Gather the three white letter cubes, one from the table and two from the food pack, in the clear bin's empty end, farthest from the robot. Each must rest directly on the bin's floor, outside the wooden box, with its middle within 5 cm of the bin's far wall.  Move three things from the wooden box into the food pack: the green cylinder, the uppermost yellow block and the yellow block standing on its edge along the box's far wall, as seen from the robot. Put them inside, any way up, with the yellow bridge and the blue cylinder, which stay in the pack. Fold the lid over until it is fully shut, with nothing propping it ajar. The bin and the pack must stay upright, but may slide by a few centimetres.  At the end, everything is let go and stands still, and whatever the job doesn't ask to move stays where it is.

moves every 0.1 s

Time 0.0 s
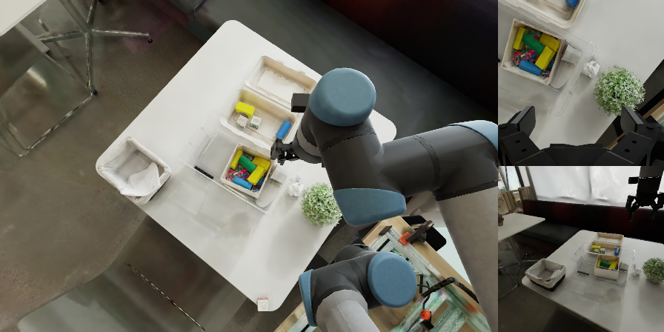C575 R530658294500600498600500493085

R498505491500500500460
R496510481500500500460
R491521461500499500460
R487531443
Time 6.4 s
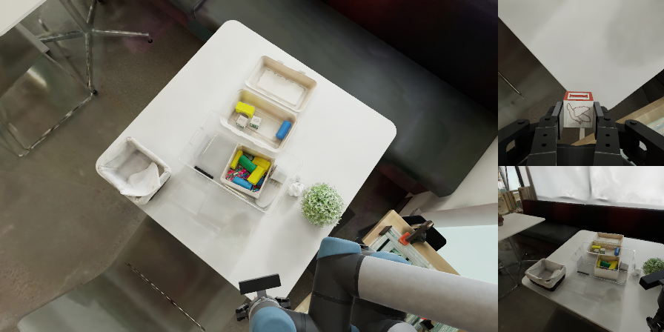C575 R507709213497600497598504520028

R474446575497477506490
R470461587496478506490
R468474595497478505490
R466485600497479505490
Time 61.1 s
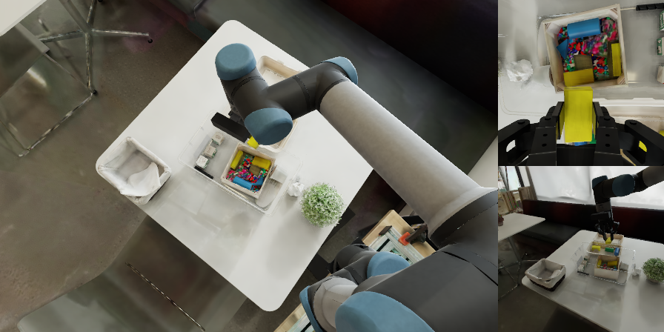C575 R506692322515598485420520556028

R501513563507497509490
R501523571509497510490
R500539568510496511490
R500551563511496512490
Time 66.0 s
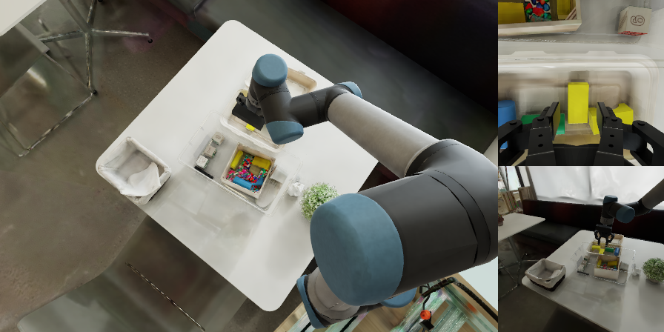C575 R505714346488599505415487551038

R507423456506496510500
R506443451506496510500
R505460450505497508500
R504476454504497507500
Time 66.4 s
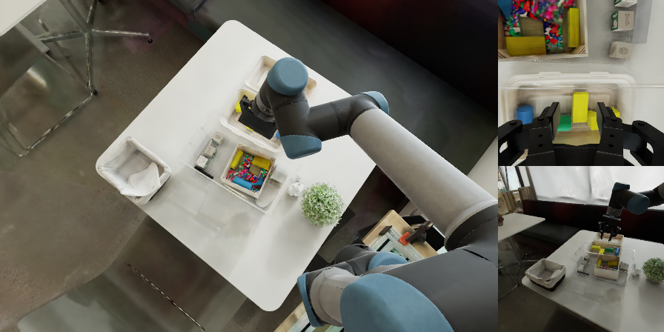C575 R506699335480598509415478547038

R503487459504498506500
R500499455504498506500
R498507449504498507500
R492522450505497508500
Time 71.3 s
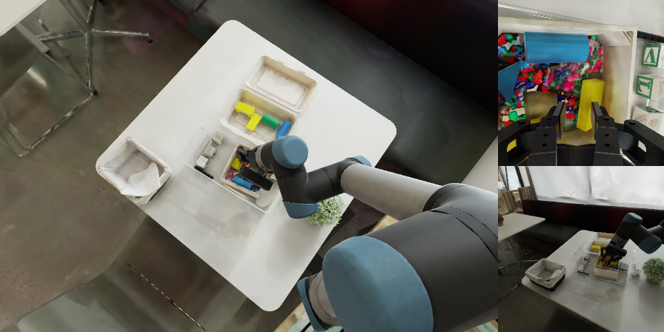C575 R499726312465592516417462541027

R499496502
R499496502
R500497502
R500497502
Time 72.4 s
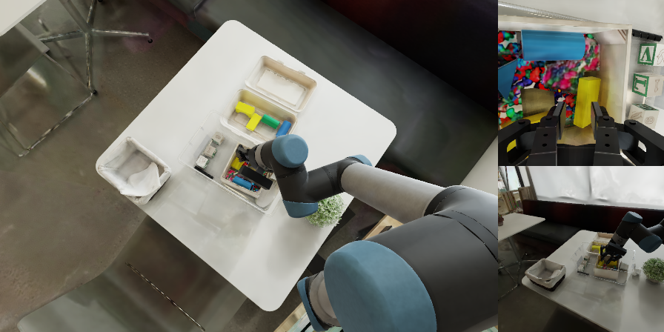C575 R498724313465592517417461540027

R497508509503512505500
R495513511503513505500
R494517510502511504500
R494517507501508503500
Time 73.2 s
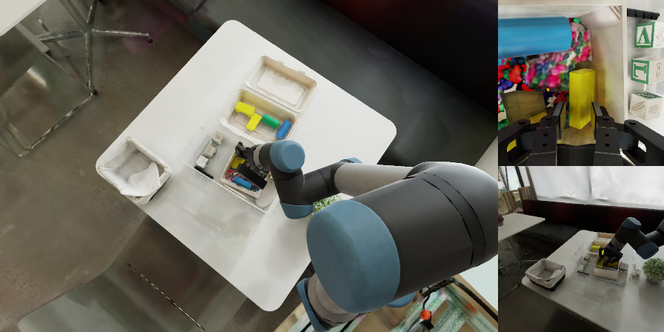C575 R497729317464590524424456549027

R498503499
R499503499
R499502499
hold
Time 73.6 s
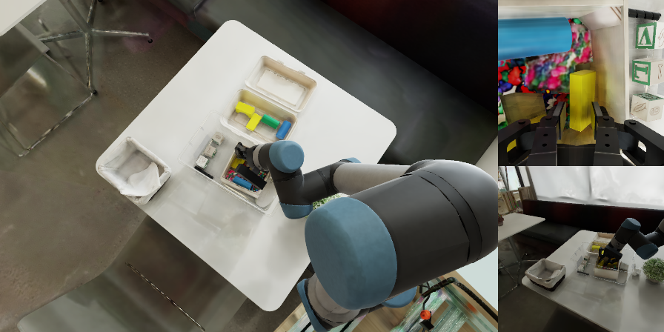C575 R496730317464590524424457549027

hold
hold
hold
hold
hold
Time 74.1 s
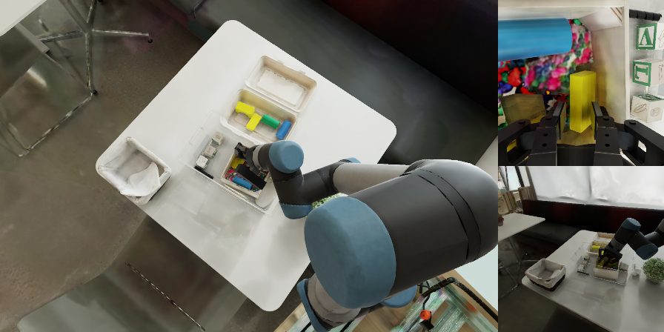C575 R496730317464590524424457549027

R500499500500500500473
R500499500500500500473
R500499500500500500473
hold
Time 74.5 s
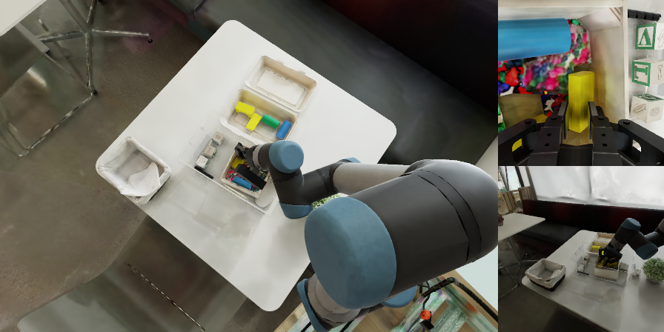C575 R496730317464590524424457549019

R500499500500500500481
R501499499500500500481
R502493499500500500482
R503486498
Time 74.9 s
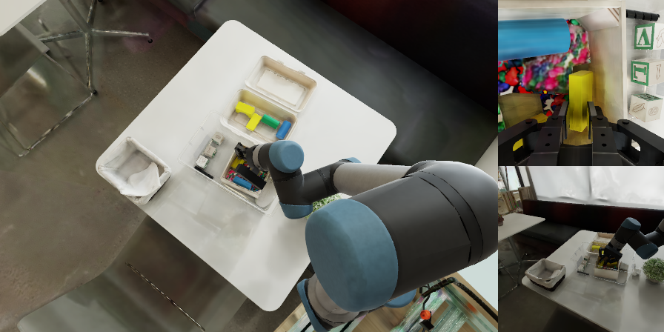C575 R496729317464590524424456549017

R506473496
R508462495500500500484
R509456494500500500485
R510454494500500500485
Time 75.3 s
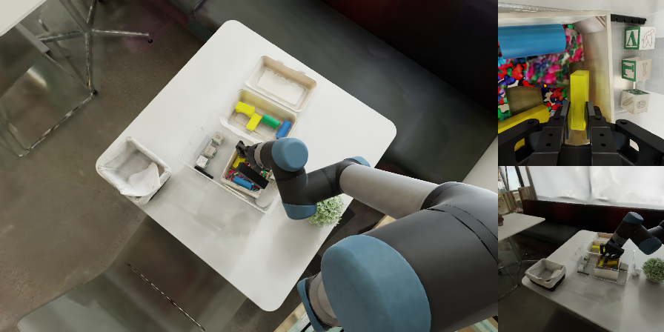C575 R497723316464590524424457549015

R510457495498504500485
R509460496495508499490
R513453499490518498490
R516446502485527496490
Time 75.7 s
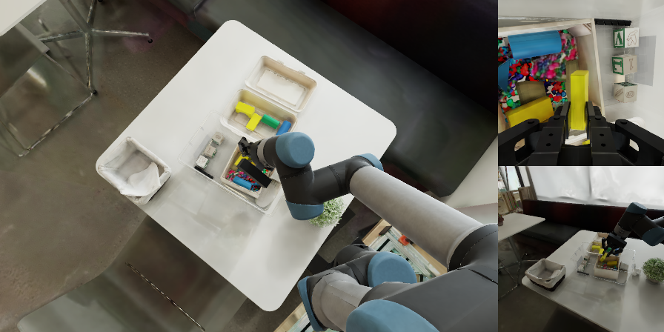C575 R500711314466591522427460555015

R522441513480536494490
R527439521476542493490
R531447532475544493490
R533456541475544493490
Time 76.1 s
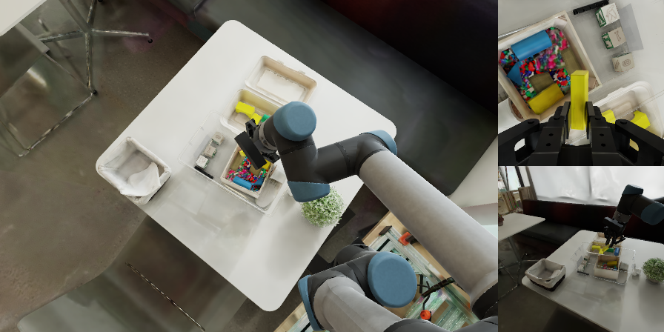C575 R506698319477596513448476582015

R531469543479538494490
R528479543482532495490
R524489540485527496490
R521495537487524496490
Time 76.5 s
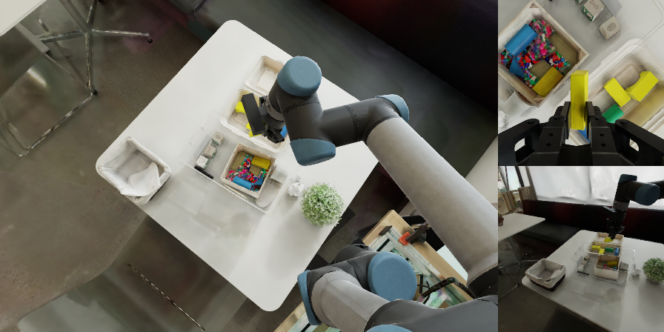C575 R512692328484599503472492596015

R522502541485527495490
R524508546482531495490
R524519545478537494490
R523529543476542493490
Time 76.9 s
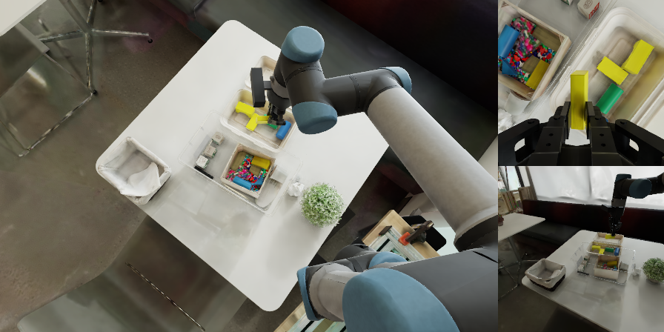C575 R517693338487599492497507600015

R517541532475543493490
R512549521475543493490
R506551510478538494490
R501550502481533495490
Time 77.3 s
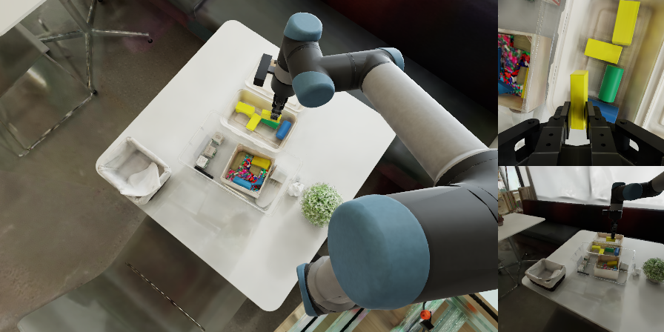C575 R521704343487596477531526591015

R499542497486525496490
R498535495490518497490
R498524497494511498490
R499516498496506499490
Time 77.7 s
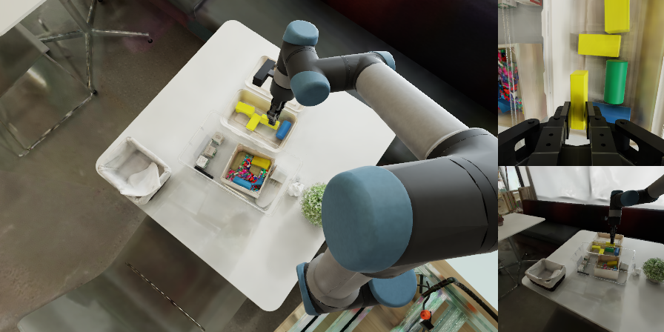C575 R520712343485594470546533582015

R500510499498503500490
R500506500
R501504500
R501503500
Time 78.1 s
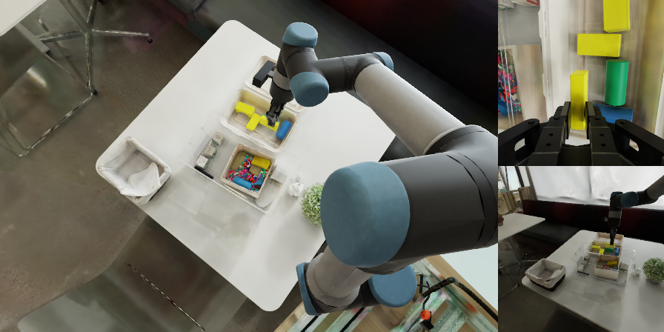C575 R520713342485594469548534581015

R501503500
R501502500
hold
hold
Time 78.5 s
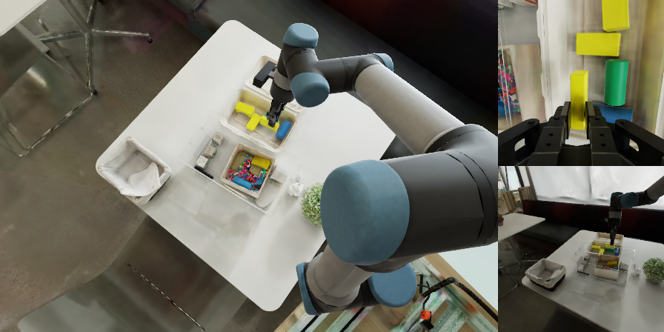C575 R520714342484594469548535580015

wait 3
R498506497504500497490
R497513493507500495490
R495523489509500495490
R494530487509500495490
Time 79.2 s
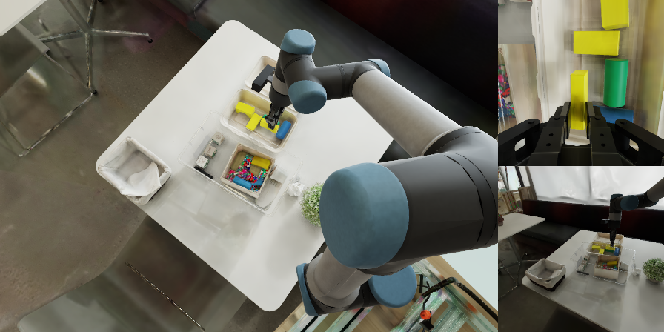C575 R520716341487595472549531581015

R494530488507499496490
R495528490505499497490
R496523492503499498490
R496519494
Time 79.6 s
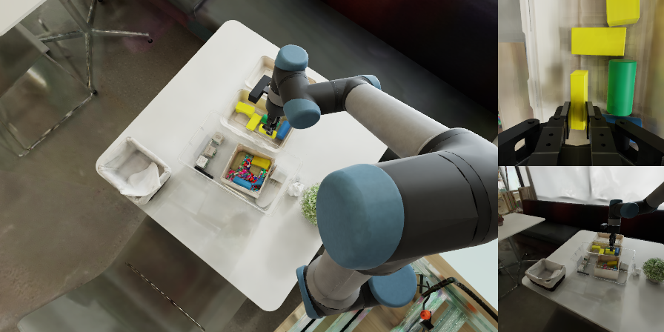C575 R519723339490597477550525583015

R497513496
R497509497
R498505498
R498503498
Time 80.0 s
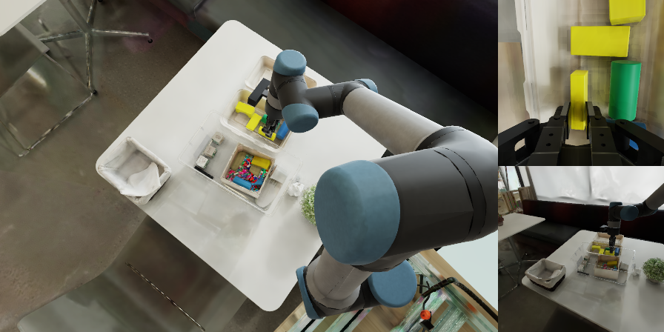C575 R519727338490597478550524583015

R498501498
R498501499
R499500499
hold
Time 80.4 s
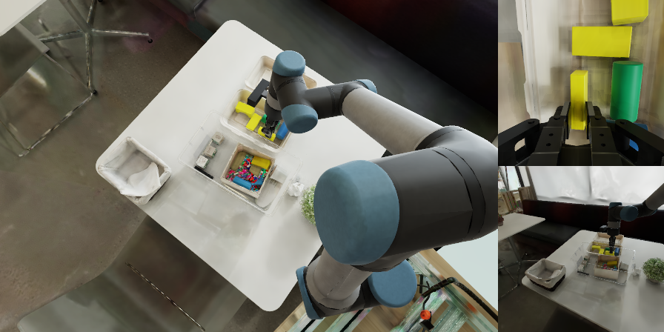C575 R518727338490597478550524583015

hold
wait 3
R500499500500500500514
R500499500500500500510
R500499500500500500510
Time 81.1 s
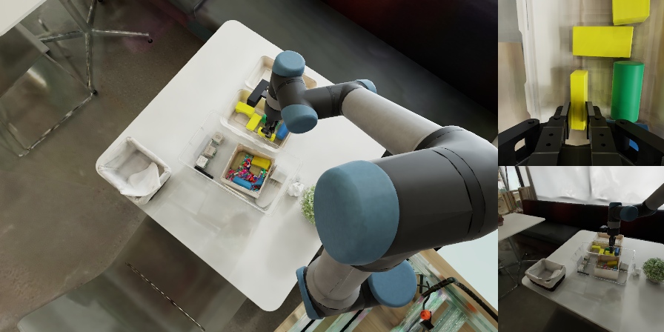C575 R518727338490597478550524583015

R500499500500500500510
R501493502500497503508
R501487504500493505500
R505476514500485511500
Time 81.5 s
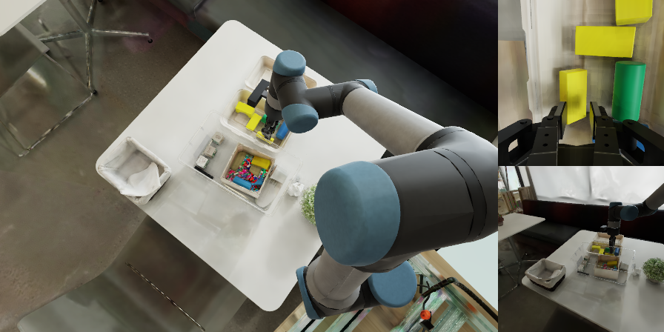C575 R518726338489597477547525584024

R508467524501479515500
R516463545501471520500
R522462562501466524500
R529470580502463526500
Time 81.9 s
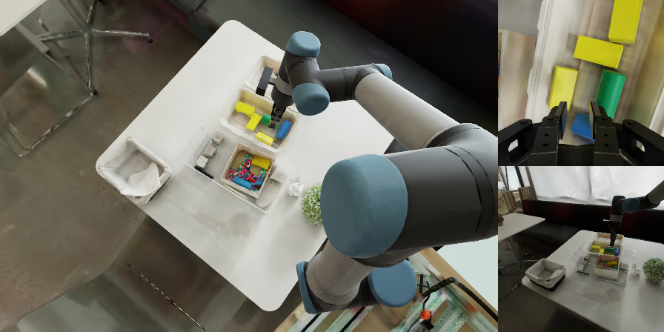C575 R521718346481594474524531592024

R534478592502462526500
R537487599502461527500
R539493603501461527500
R540497604501460528500
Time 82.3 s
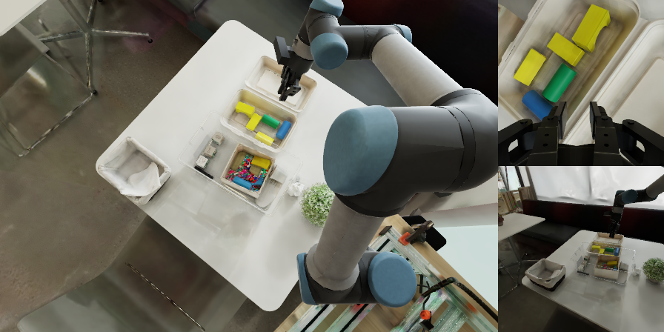C575 R529714369470589466486531594024

R540499605501460528500
R538504599501461528500
R537509594501461527500
R531518579501462526500
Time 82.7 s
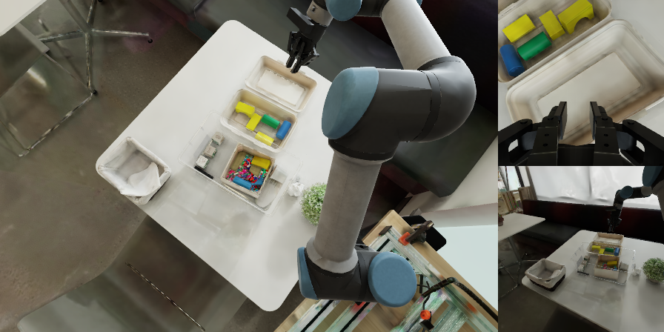C575 R538714393464582455449523583024

R526527565501463526500
R518536545501465524500
R511542529501468523500
R506540515500474519500
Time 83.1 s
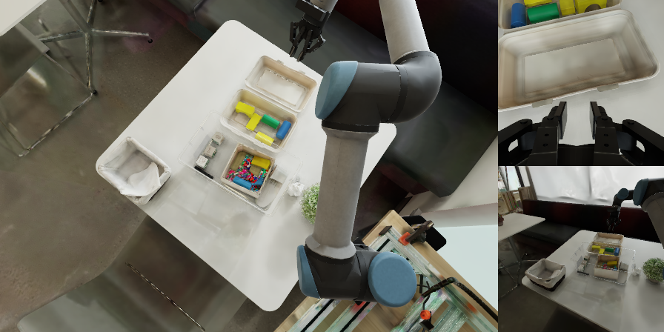C575 R542721405463575445424509564024

R503535506500479515500
R502525502500486510500
R501517500500491506500
R501510500500495503500
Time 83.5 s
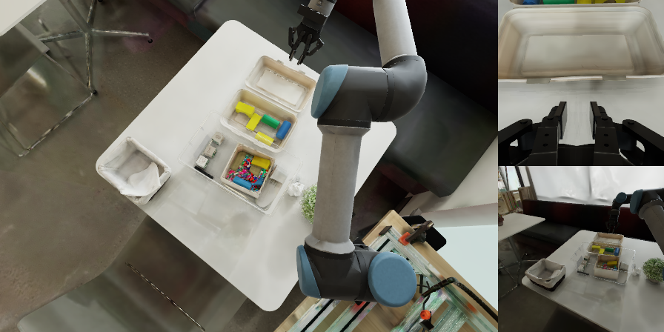C575 R543727406463571440415501553024

R500506500
R500504500
R500503500
R500503500
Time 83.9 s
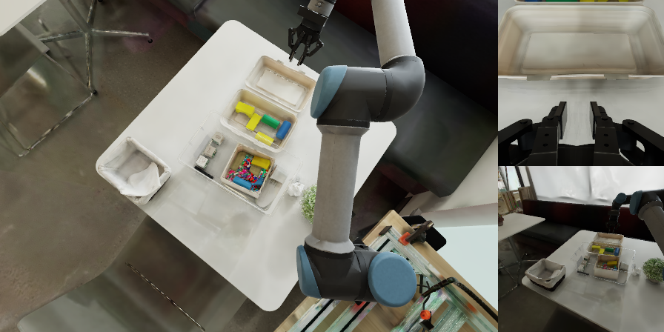C575 R543728406464571439414500551024

hold
hold
hold
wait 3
R496503493
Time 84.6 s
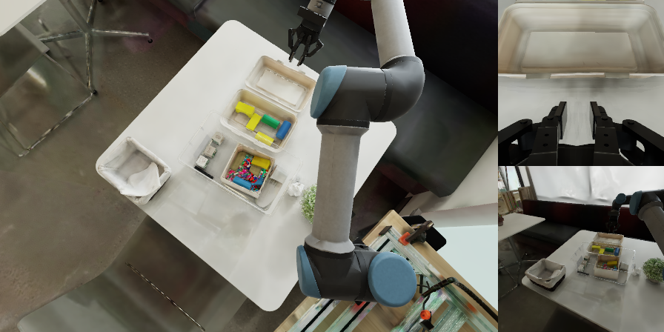C575 R543729406464571439414500551024

R492506486
R489504481
R487500479
R490487483
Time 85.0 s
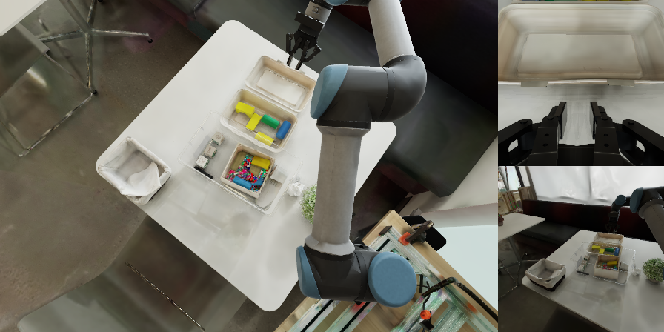C575 R541731402464571439414500551024

R492475488
R495463492
R496455494
R495451493
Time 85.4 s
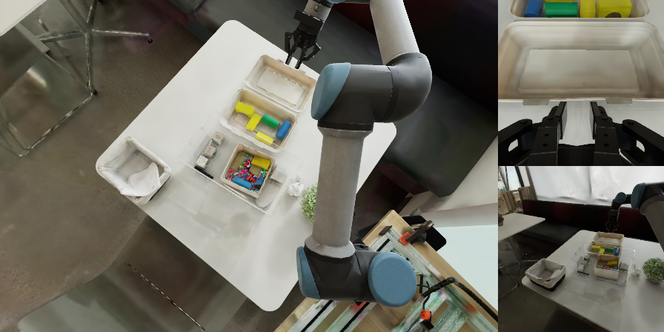C575 R540725400464571439414500551024

R494449491
R492448488
R491449485
R488451481
